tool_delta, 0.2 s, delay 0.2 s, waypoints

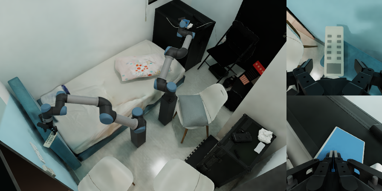R 549 1898 2436, 16 57 81, 96 -28 1, 1. L -806 1753 760, -12 93 -36, -95 0 31, 85. Camera 2775, 1 83 55, 100 -1 0

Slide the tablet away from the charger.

R494496504501499498499 L500500501500500501500
